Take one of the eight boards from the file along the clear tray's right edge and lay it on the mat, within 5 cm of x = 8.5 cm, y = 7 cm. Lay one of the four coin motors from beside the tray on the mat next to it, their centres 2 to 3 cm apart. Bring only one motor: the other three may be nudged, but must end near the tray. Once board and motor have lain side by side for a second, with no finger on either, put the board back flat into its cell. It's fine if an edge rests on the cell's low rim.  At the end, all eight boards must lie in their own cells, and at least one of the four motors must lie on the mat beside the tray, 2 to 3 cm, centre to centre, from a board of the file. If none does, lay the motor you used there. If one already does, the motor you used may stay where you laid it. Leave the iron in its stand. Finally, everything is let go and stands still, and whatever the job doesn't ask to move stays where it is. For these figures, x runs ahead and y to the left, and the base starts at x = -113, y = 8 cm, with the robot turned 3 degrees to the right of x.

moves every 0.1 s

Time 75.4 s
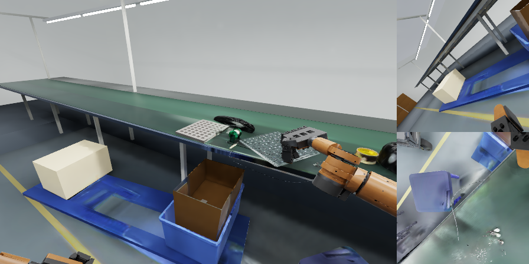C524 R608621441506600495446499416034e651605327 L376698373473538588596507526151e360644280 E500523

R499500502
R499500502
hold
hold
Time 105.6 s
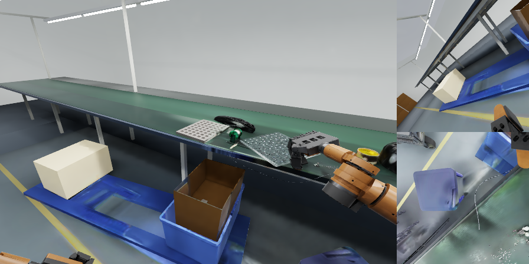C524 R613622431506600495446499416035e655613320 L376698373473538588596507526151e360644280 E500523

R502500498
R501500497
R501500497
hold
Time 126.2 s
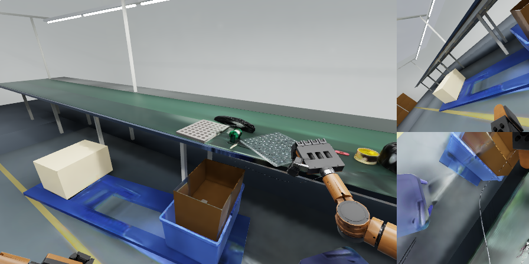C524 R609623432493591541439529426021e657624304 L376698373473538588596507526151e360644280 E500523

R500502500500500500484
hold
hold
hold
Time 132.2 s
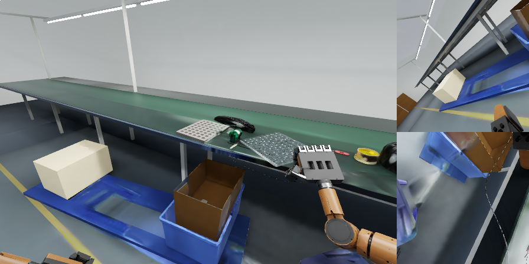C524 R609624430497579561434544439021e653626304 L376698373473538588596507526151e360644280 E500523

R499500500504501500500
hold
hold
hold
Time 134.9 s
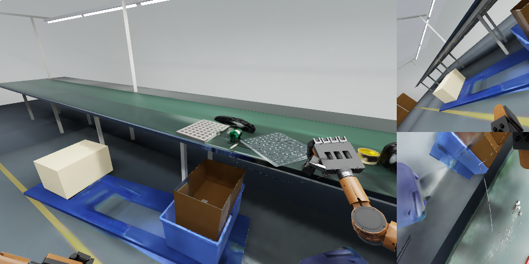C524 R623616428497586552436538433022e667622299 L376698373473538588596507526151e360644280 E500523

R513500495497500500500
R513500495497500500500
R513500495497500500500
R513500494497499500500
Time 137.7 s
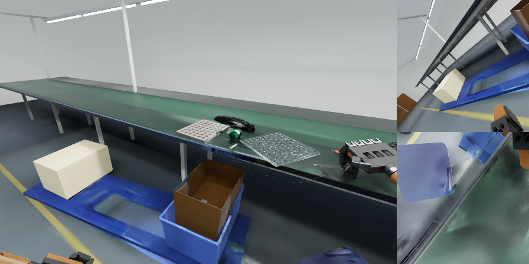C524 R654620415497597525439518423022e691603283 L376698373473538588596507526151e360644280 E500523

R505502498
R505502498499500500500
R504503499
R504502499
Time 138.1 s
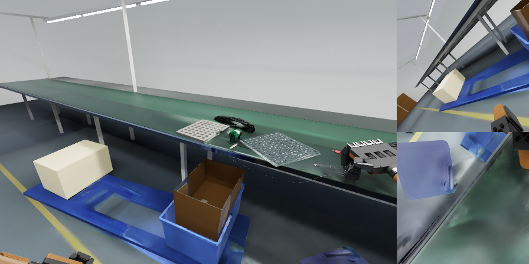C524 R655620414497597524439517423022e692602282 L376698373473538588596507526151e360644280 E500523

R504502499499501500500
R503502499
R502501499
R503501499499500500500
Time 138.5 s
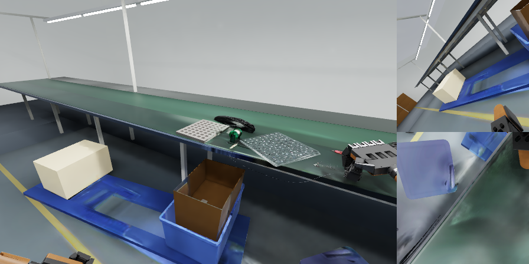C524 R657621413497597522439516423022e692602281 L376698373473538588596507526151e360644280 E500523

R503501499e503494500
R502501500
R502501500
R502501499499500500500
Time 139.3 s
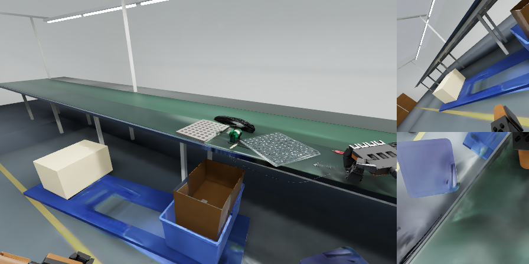C524 R658622413497598521439515422022e693600281 L376698373473538588596507526151e360644280 E500523

R501503500
R501503500
hold
hold
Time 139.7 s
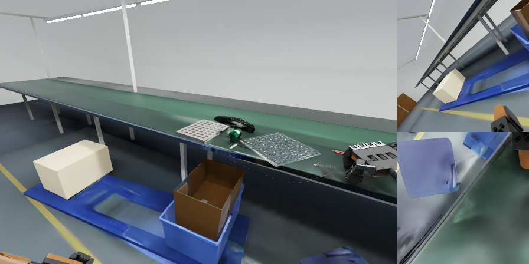C524 R658623413497598521439515422022e693601281 L376698373473538588596507526151e360644280 E500523

hold
hold
R500499500500500500508
R500499500500500500508
R500498500500500500509
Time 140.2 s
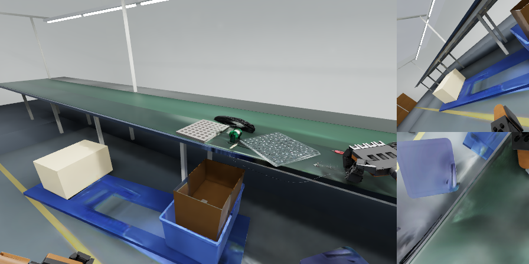C524 R658622413497598521439515422033e693600281 L376698373473538588596507526151e360644280 E500523

R499497499500500500507
R499494499
R499491499
R500489499
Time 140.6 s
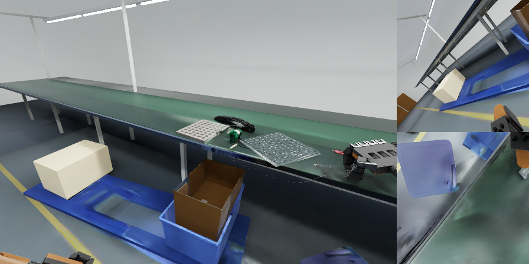C524 R658619412497598521439515422037e694598281 L376698373473538588596507526151e360644280 E500523

R500489500
R500493500
R500498500
hold
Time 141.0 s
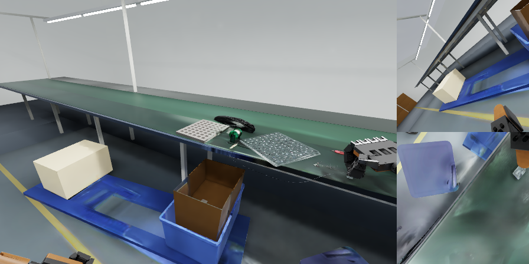C524 R658617412497598521439515422037e695596282 L376698373473538588596507526151e360644280 E500523

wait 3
R495498504498503500500
R490497507496506500500
R488497507496505500500
R488498508496505501500
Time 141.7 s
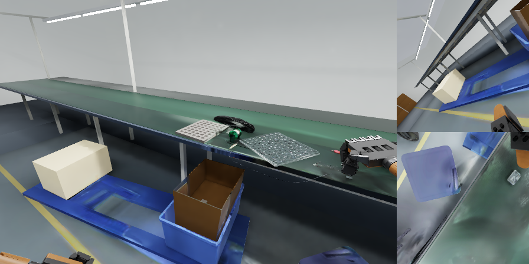C524 R655617415499599515432511427037e693595290 L376698373473538588596507526151e360644280 E500523

R488499508496506501500
R487498509496506500500
R486498509496506501500
R489498507498505501500
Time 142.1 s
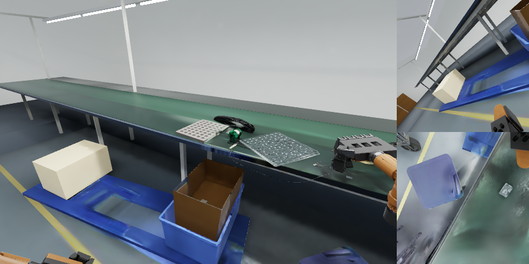C524 R650617419500600509426506433037e686597301 L376698373473538588596507526151e360644280 E500523

R489498507498504501500
R489501508496505500500
R487500509496506500500
R487500509497506501500
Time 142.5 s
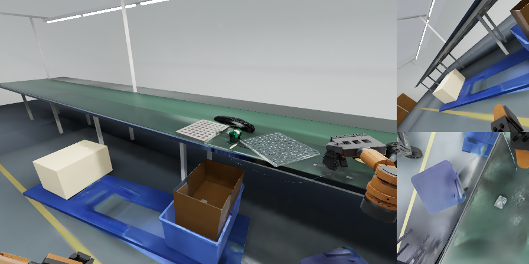C524 R646617422500600504420503440037e678600311 L376698373473538588596507526151e360644280 E500523

R488500509497505501500
R492500506498503500500
R492500505498503501500
R493502505497505501500
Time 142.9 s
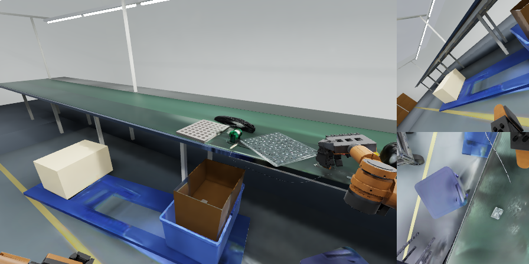C524 R643618424500600500416499445037e670601317 L376698373473538588596507526151e360644280 E500523

R492501506498504500500
R492501506498503500500
R494501505498504500500
R495500504498503500500
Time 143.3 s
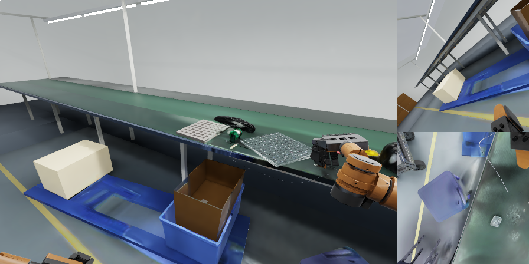C524 R640618427500600496413498450037e664601323 L376698373473538588596507526151e360644280 E500523

R494500503498502500500
R495500503498503500500
R496501503
R496501503499502500500
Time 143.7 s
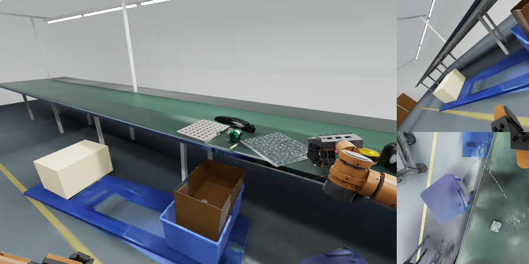C524 R639619428499600494412497453037e659601326 L376698373473538588596507526151e360644280 E500523

R497501503
R497501502499501501500
R498501502499502500500
R498501502e490504503
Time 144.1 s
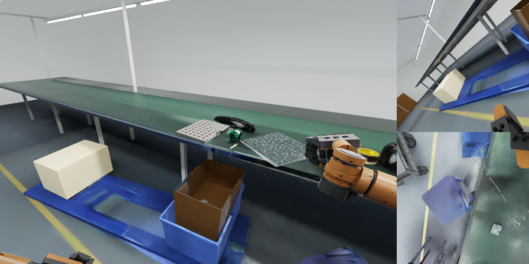C524 R637619429499600493410496456037e656600327 L376698373473538588596507526151e360644280 E500523

R497501501499501500500
R497502501
R498500502499501500500
R498501501
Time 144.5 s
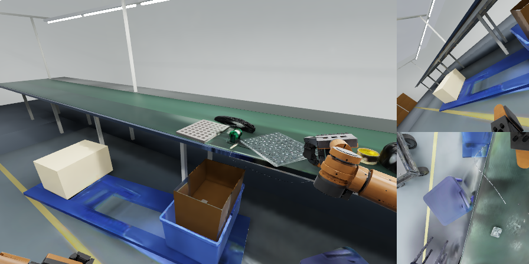C524 R637620430499600491410495457037e653601329 L376698373473538588596507526151e360644280 E500523

R498501501500501500500
R499501502499502500500
R498500502
R498500501e492504501
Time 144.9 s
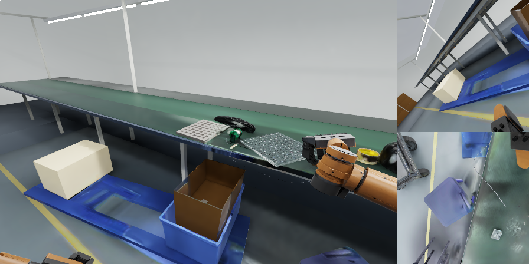C524 R636620430499600490409495459037e651601330 L376698373473538588596507526151e360644280 E500523

R498501501499501500500e492505501
R497502501
R498500501
hold
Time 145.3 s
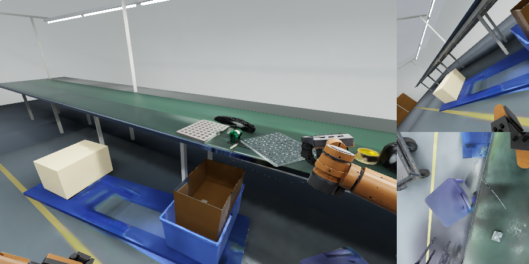C524 R635620431499599489409494460037e649602330 L376698373473538588596507526151e360644280 E500523

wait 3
R499501500
R498501499
R498500499
R498501499
R498501499
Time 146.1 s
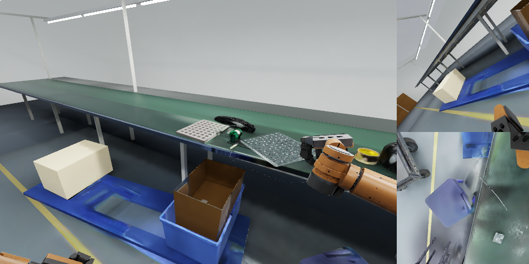C524 R634620430499599489409494460037e648602330 L376698373473538588596507526151e360644280 E500523

hold
R499501499
R499502499e495506499
R499503500e494507498
R499503500
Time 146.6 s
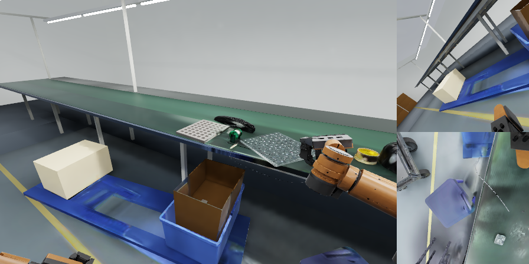C524 R634621430499599489409495460037e647604330 L376698373473538588596507526151e360644280 E500523

hold
R500502500
R500503500
hold
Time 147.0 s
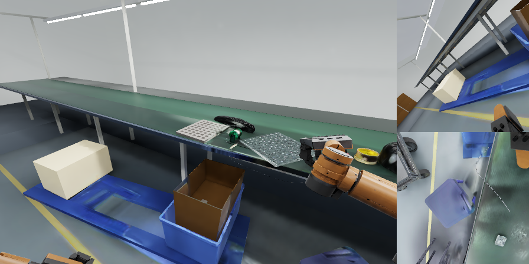C524 R634622430499599489409494460037e647604329 L376698373473538588596507526151e360644280 E500523

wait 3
R500499500
R500498500
R500497500
R499497500
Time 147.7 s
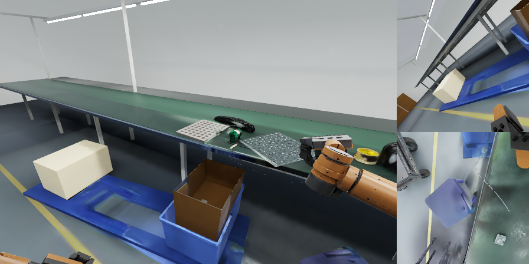C524 R634621430499599489409495459037e647604330 L376698373473538588596507526151e360644280 E500523

R499498500
hold
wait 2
R500500499
R499499498
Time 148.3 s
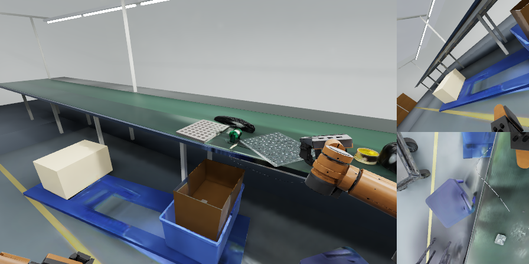C524 R634621430499599489409494459037e647604330 L376698373473538588596507526151e360644280 E500523

R498499498
R498500498
R499500498
R499500498
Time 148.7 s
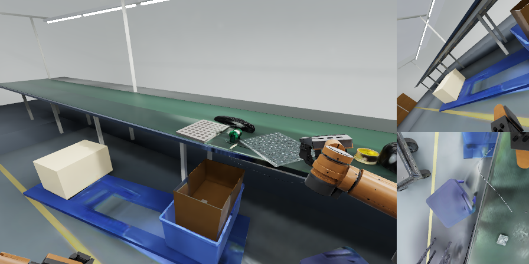C524 R633621429499599489409494459037e647604330 L376698373473538588596507526151e360644280 E500523

hold
R499501499
Re495505499
R500501499e495506498
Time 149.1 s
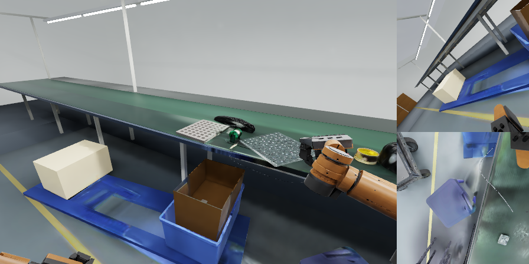C524 R633621428499599489409495460037e646605329 L376698373473538588596507526151e360644280 E500523

R499503499
hold
hold
R500502500
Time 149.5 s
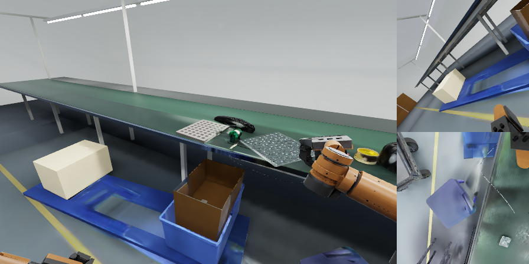C524 R633621428499599489409494460037e645606329 L376698373473538588596507526151e360644280 E500523

hold
hold
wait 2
R502500497
R505500494
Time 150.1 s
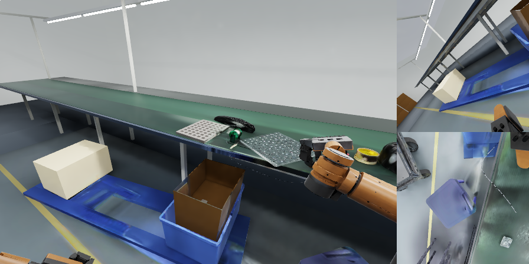C524 R633622428499599489409494459037e646606328 L376698373473538588596507526151e360644280 E500523

R508500491
R509500490
R509500490
R509500489
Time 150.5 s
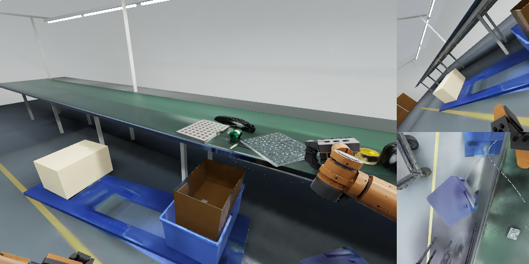C524 R637622423499599489409494459037e650608326 L376698373473538588596507526151e360644280 E500523

R507500492
R507500492
R508500490
R507500491
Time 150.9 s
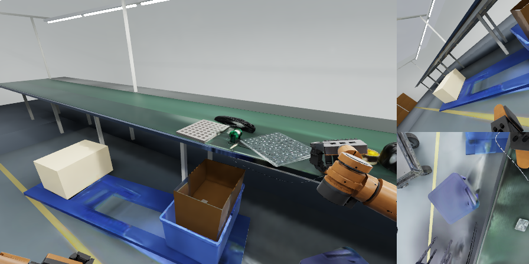C524 R640622419499599489409494459037e654609323 L376698373473538588596507526151e360644280 E500523

R507500491
R508500491
R507500493
R506500494
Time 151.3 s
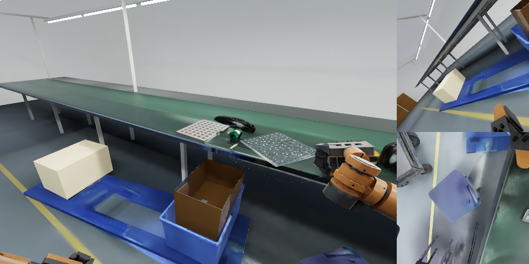C524 R642622416499599489409494459037e657610321 L376698373473538588596507526151e360644280 E500523

R505500495
R506500495
R506500495
R505500495
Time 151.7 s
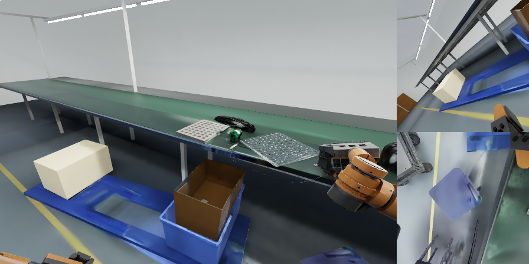C524 R645622414499599489409494459037e659610319 L376698373473538588596507526151e360644280 E500523

R504500496
R503500498
R503500498
R503500497
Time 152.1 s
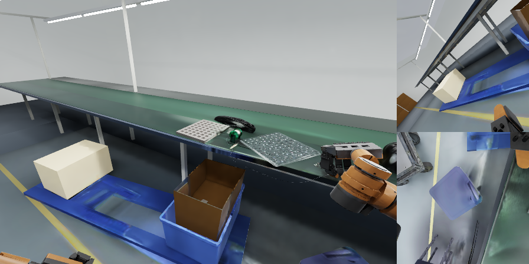C524 R646622412499599489409494459037e661610318 L376698373473538588596507526151e360644280 E500523

R503500497
R503500498
R503500498
R502500498
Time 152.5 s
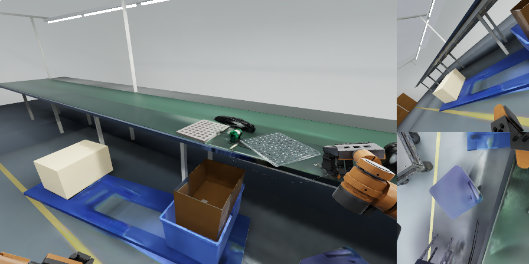C524 R647622412499599489409494459037e662610317 L376698373473538588596507526151e360644280 E500523

R502500498
R502500498
R502500498
R502500498
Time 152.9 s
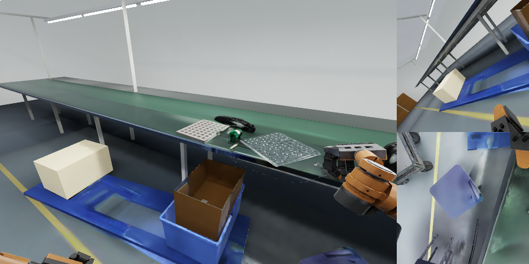C524 R648622411499599489409494459037e662610317 L376698373473538588596507526151e360644280 E500523

R502500499
R502500499
R502499498
R502499498
